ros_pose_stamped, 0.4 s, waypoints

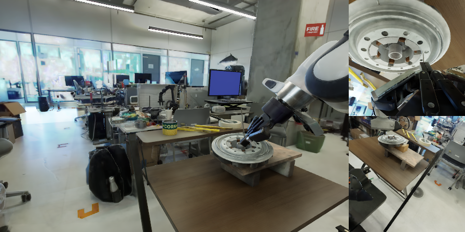R 632 98 166, 46 34 -82, -75 64 -16, 3. Camera 243 530 358, 89 -40 -20, -40 -91 2
pose: {position: {x: 0.6322, y: 0.0984, z: 0.1658}, orientation: {x: -0.422, y: 0.856, z: 0.054, w: 0.294}}
gripper: {position: 0.0033}

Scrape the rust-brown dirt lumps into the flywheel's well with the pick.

pose: {position: {x: 0.6384, y: 0.0988, z: 0.1655}, orientation: {x: -0.425, y: 0.851, z: 0.053, w: 0.303}}
gripper: {position: 0.0003}
